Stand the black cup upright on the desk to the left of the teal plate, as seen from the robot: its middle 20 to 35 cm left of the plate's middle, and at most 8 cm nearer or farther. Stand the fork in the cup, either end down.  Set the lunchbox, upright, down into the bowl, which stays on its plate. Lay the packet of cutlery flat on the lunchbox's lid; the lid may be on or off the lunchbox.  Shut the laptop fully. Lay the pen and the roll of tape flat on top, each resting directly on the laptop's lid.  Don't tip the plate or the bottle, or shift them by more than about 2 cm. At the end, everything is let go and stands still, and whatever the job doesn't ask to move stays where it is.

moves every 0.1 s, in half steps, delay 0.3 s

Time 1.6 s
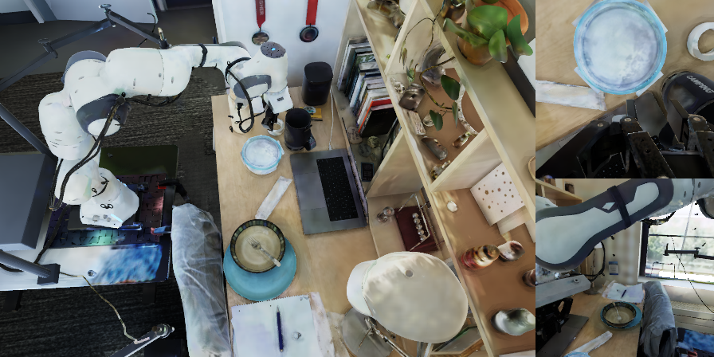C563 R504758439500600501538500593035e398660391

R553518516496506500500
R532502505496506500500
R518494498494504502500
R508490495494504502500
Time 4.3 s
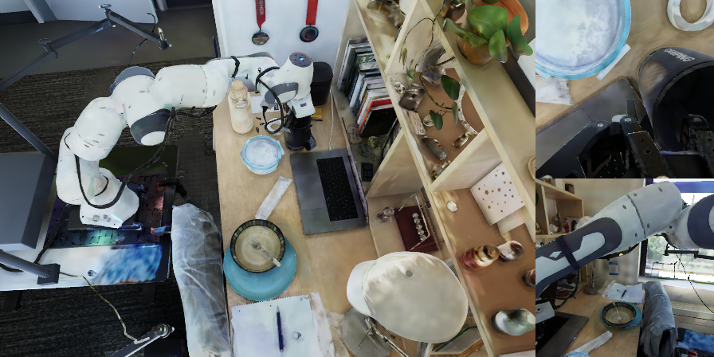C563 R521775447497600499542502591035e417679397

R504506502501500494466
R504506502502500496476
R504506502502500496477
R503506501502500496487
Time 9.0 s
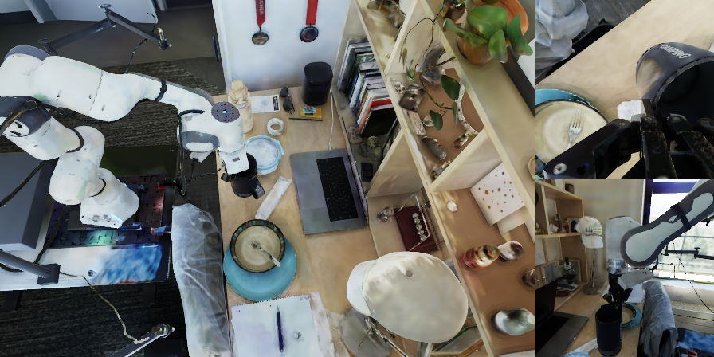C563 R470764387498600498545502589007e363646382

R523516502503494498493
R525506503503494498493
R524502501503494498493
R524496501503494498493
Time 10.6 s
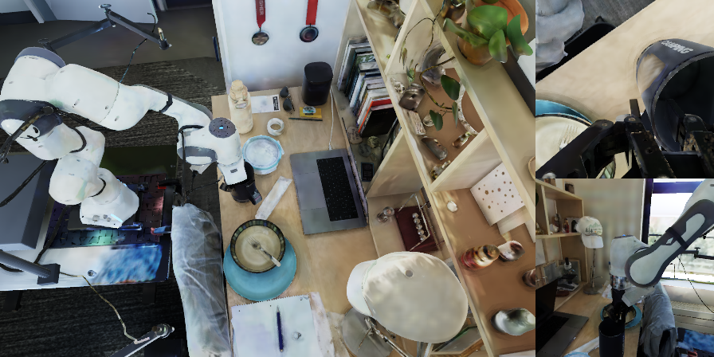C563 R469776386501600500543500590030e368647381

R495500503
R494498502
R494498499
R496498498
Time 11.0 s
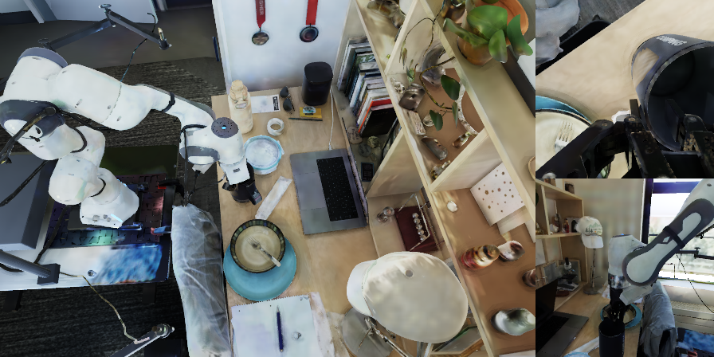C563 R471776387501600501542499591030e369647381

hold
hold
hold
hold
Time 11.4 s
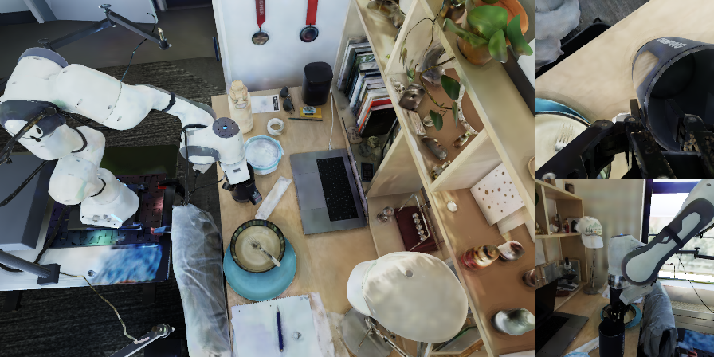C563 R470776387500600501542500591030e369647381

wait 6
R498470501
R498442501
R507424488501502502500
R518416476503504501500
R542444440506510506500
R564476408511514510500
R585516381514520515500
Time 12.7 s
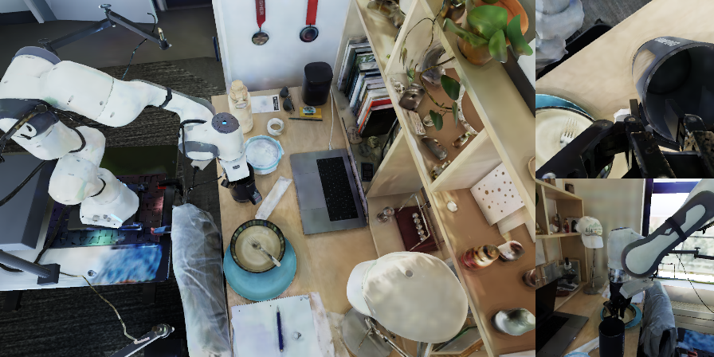C563 R470768386499600501543500590030e366647381

R601548368516522521500
R606572369518524524500
R608586373516524525500
R603594379516524525500
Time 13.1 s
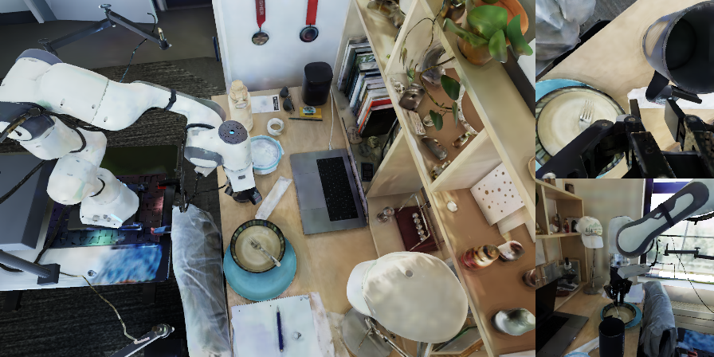C563 R476761373496600505550497587030e370647379

R596596380515524526500
R584604384514522525500
R576610382514520525500
R563614388511516521500
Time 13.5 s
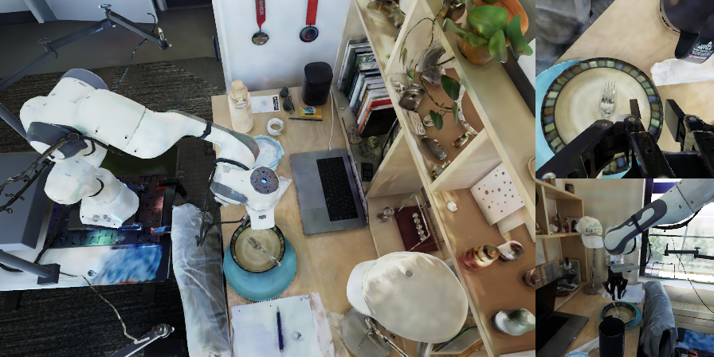C563 R488770354486598515561496579030e390655371

R556616392508514519500
R546602413504508514500
R539586432502504511500
R531558459502502506500
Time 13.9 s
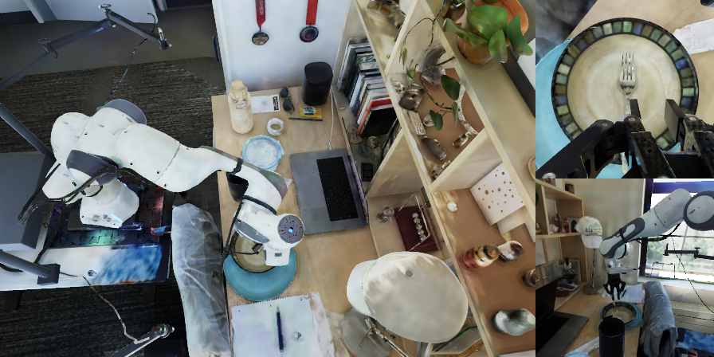C563 R495782337478594524569497572030e407669361

R524536478
R517524489
R512518492
R508520495
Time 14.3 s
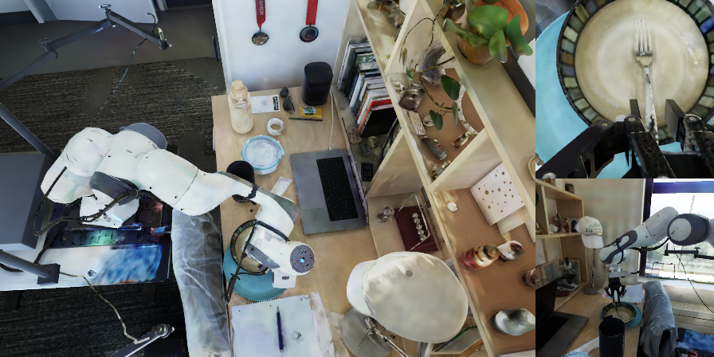C563 R499792328475593528571498570030e415680354

R506520494
R502518496
R501512497
hold
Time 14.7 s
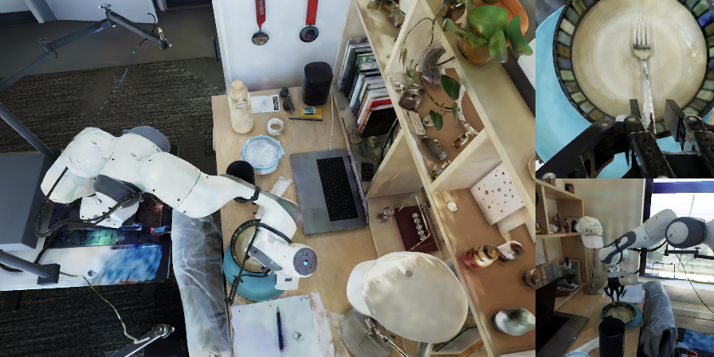C563 R501793327475593528571498570030e417683354

hold
R500494500
R498496501
R496496500
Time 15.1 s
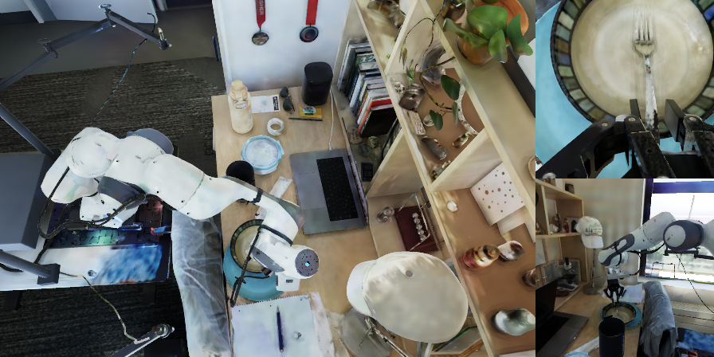C563 R501795327474593527571499570030e418685354

R496498500
R497498502
R497498502
R497498502
R497498502
R495512508500498500500
R494526513
R494536516500496500500
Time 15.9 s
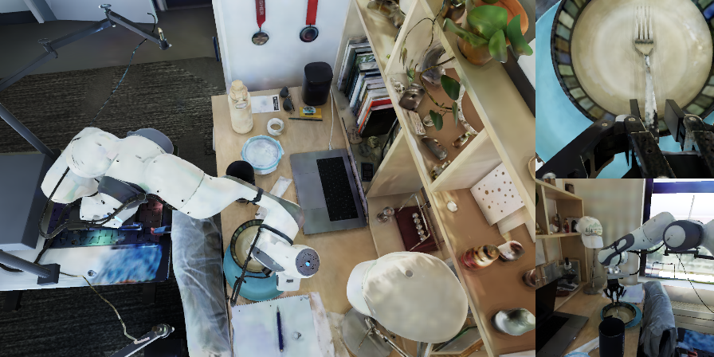C563 R501795327474593527571500570030e418685354

R495542515
R499542510
R502540506
R502536503
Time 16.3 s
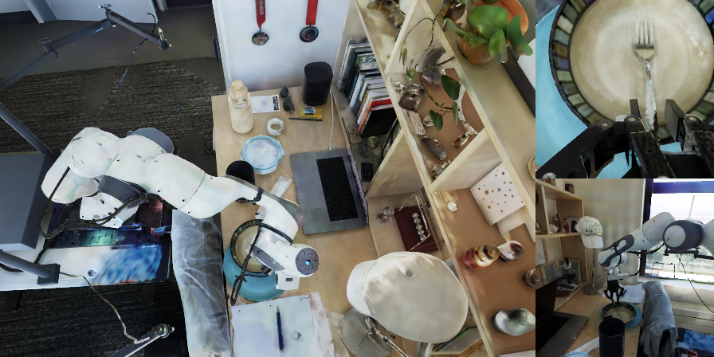C563 R500797328472592528571500570030e418685354

R504532502497496495500
R506528501497496495500
R506524501498496494500
R507522500498496494500
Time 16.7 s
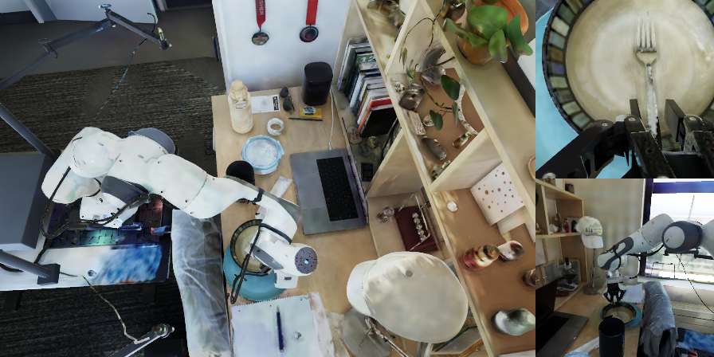C563 R499801330471592527571501571030e419686355

R506518498
R508516497500498496470
R508516497500496496470
R508516497500496496473
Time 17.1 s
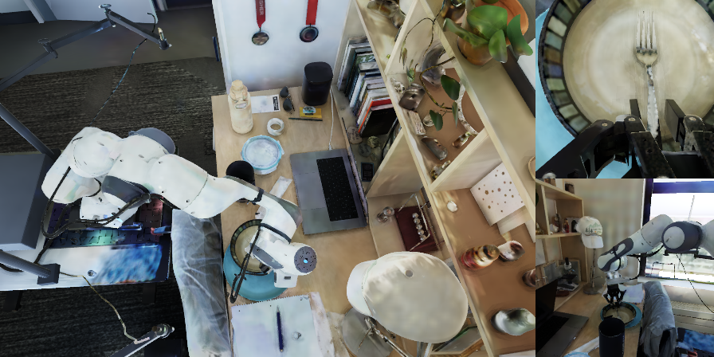C563 R499802330471592527571501571030e419686355

R508514497500496496483
R506512498500496496489
R504512500498498497489
R503512498499498498489
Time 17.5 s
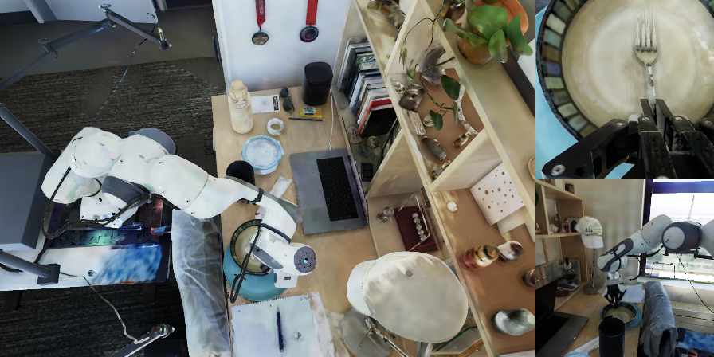C563 R499802330472592527571501571010e419686355

R502512499
R502512499
R502512499
R502512499
R502512499
R502512499
R502512499
R502512499
R502510499
R502510499
R502510499
R502510499
R502510499
R502510499
R502510499
R502510499
R502510499
R502484499
R502456499
R502410503492500491490
R503368508486500485490
R500334522480500480490
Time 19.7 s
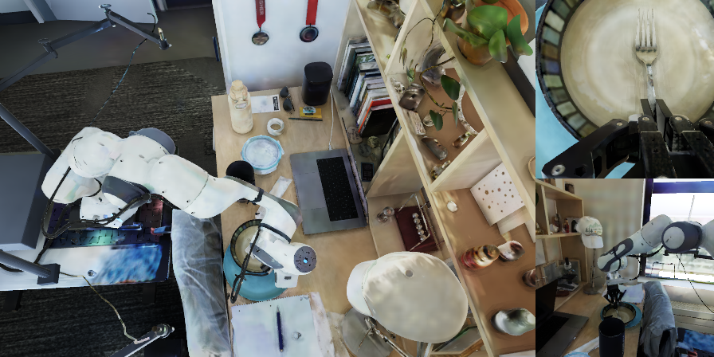C563 R499802330472592527570500571010e419685355

R491318537473500477490
R485322557467502474490
R480332572463504469490
R480346591459504467490
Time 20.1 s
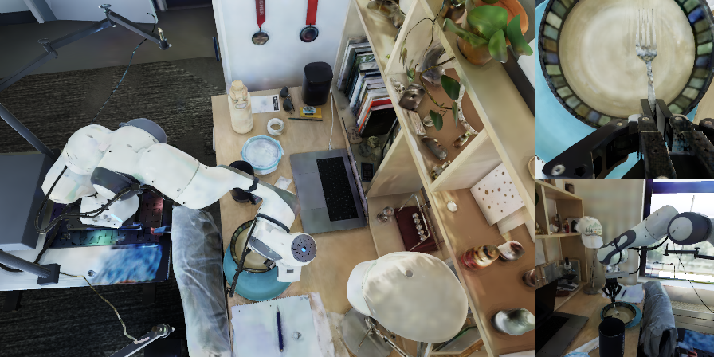C563 R504788331481596521569497572010e414677359

R480354601457504463490
R467364612457504459490
R459372617456504457490
R432384620457506456490
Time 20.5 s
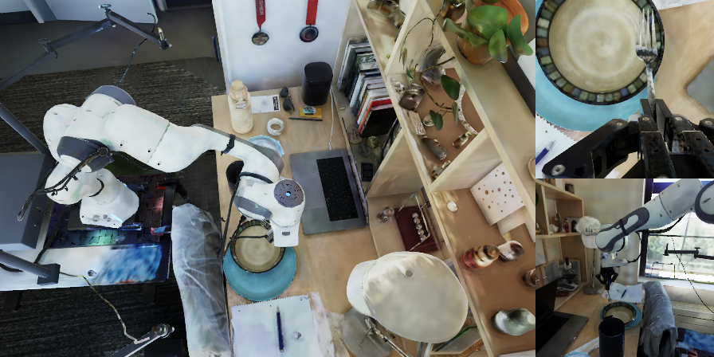C563 R509764342499600503568498573010e399661369

R415392619459506455490
R390406614459506455490
R373416606460504457490
R364430595464506459490
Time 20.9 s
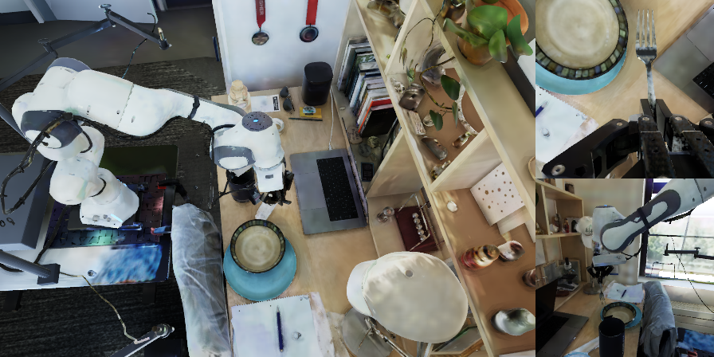C563 R508746361522596480567500574010e380650378

R362440585467506460490
R371456569472506464490
R379468557475508469490
R403494534479510475490
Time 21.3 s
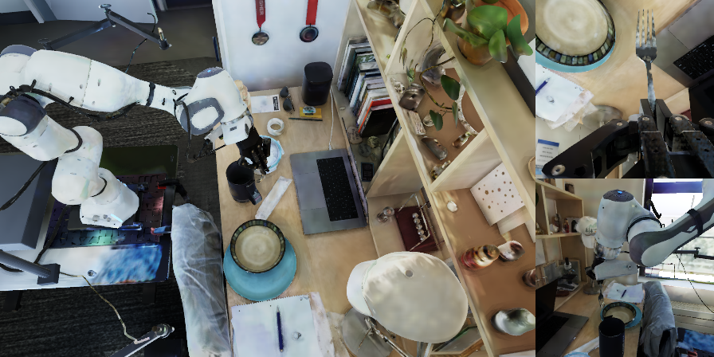C563 R494736382541584463566501575010e358646382

R424514516480510480490
R453534494485510484490
R475548480488510489490
R494562473492510491490
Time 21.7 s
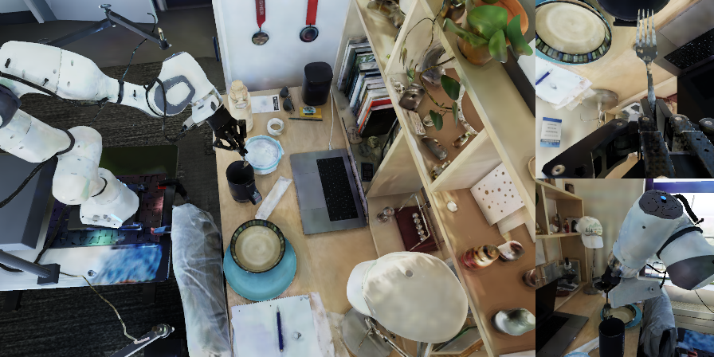C563 R478736396552573456565499576010e341647385

R509574473496510493490
R518590476498508494490
R525602476500508496490
R527596480500506496490
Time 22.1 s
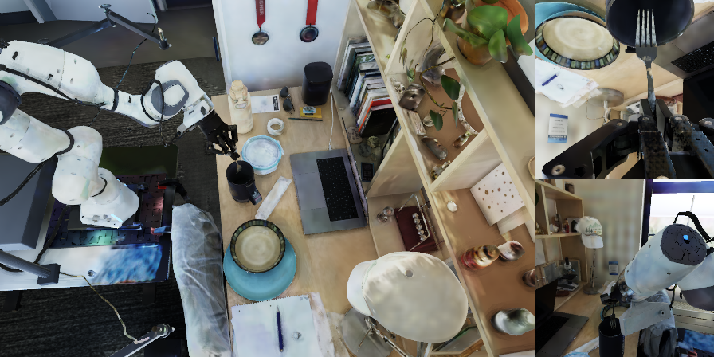C563 R472747396554569452566501575010e341647387

R530586483501506494490
R529564486501506494490
R533546488500506493490
R535526492500506493490
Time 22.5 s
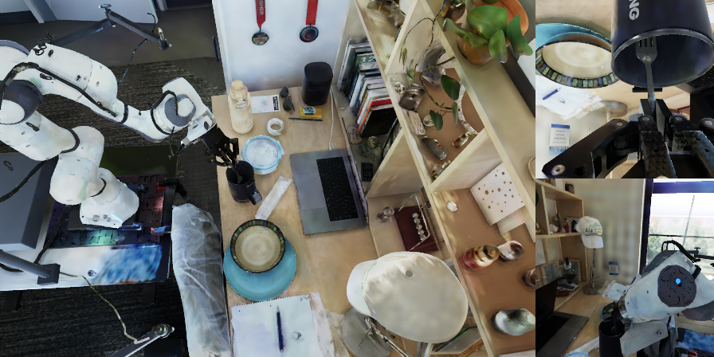C563 R472763394553569451566502575010e353646388

R538512492499506491490
R537502491499506491490
R536496489498506489490
R535490487496506491490
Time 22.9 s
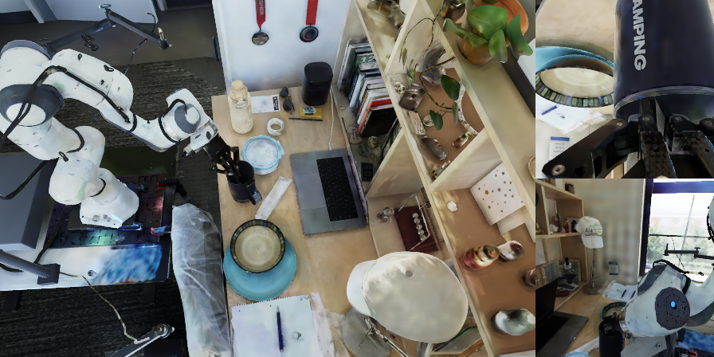C563 R471774394552570451567502575010e363646388

R533488485496506491490
R533484485496506491516
R532482484496506491516
R530480483496506491516
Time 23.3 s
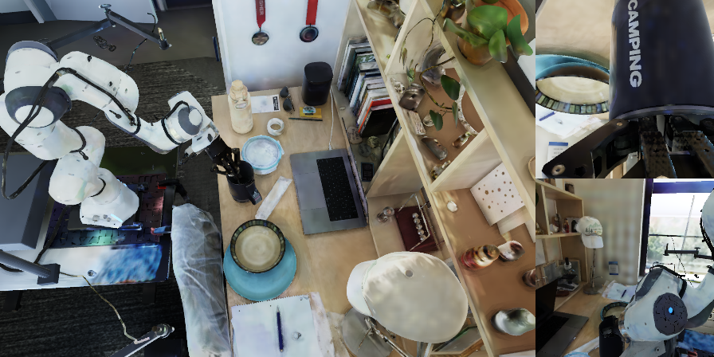C563 R472777394552571452566501575010e366647387

R530480483496506491515
R525484484495506492505
R524484482495506492500
R524486485496506493500
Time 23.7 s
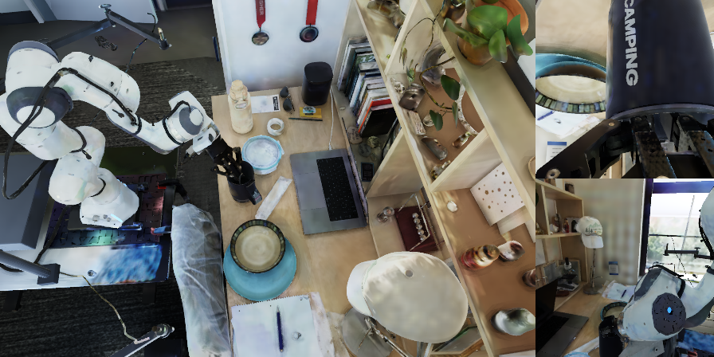C563 R473777394553570452566501575024e367647387

R520488490497504495500
R514490496
R506494498
hold
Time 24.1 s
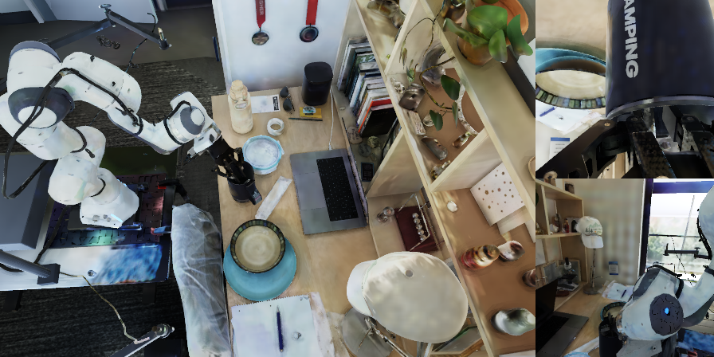C563 R475776393553568450568500573026e368647387

hold
hold
hold
hold
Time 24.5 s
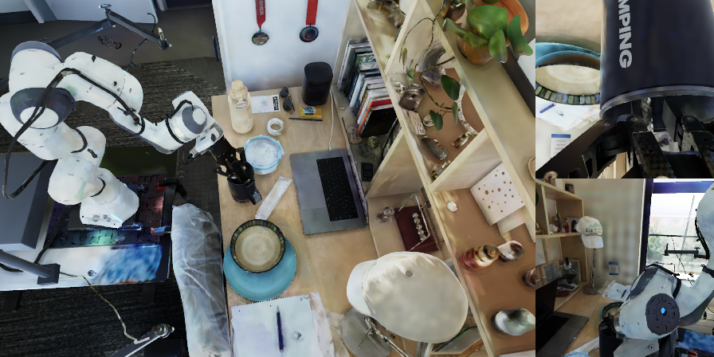C563 R476775392554567450568500573026e368647387

hold
R492480505
R484460513
R478426521
R472398527499496503500
R500372526500486507500
R530360524502478511500
R572366515505468516500
R609376510509462518500
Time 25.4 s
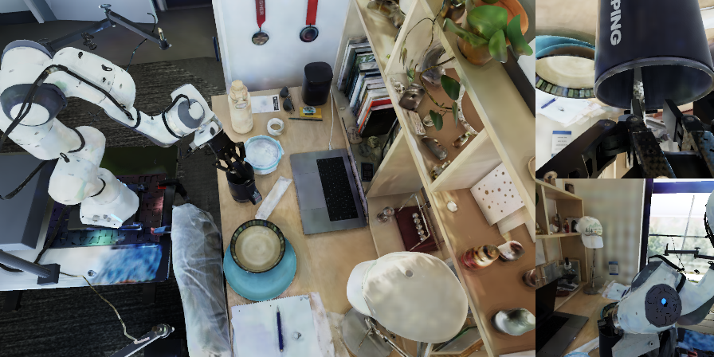C563 R476767395553568449569500573026e362646388

R637400509511456521500
R653418513512452523500
R666442521511448521490
R676458529511446521490
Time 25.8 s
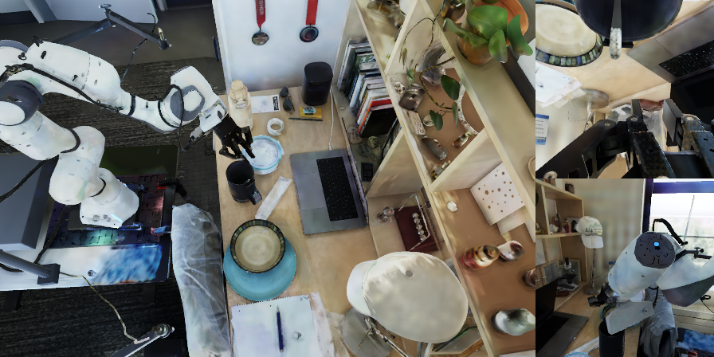C563 R486747396556571457558504581026e354646387

R685474535511444517487
R690482539510444515495
R695488540508444509489
R698490541509444506494
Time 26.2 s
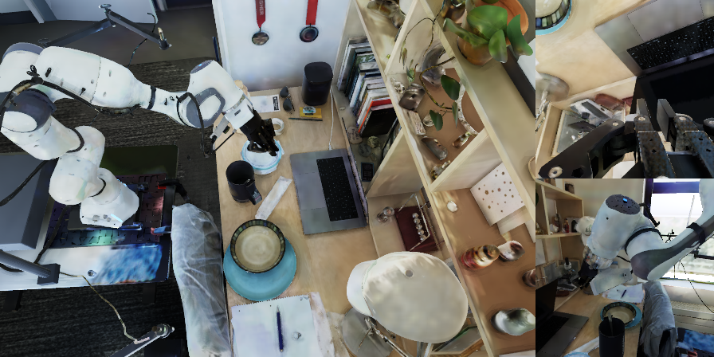C563 R507736397556578473537505593016e365647384

R697496539508448502489
R692498535507454500495
R681504533507460496494
R671508532505466497500
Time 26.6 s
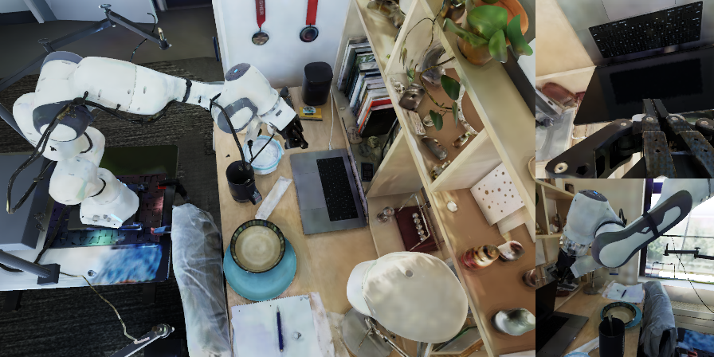C563 R532734401555583491512503599005e385652382

R655516530504474500500
R644520528504480500500
R634530527504486500500
R626542528503490498500
